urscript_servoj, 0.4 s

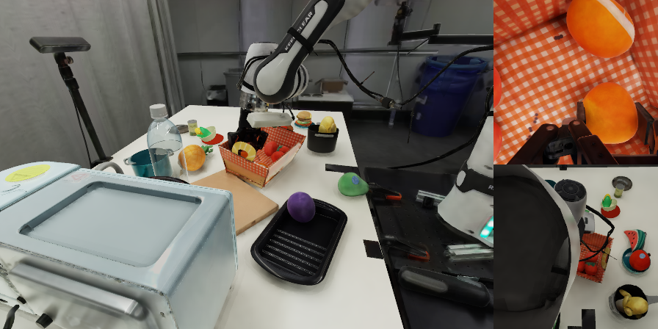R joints -26 26 15 -122 4 156 29, 600 -105 51, 16 10 -98, 69 70 18, 49. Camera 412 573 434, 22 -84 -50, -97 -24 -3
servoj([-0.4555, 0.4507, 0.2532, -2.1377, 0.0636, 2.7237, 0.5005])
rq_move(113)

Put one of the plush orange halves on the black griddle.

servoj([-0.5059, 0.2102, 0.2945, -2.1934, 0.1280, 2.5348, 0.4568])
rq_move(229)
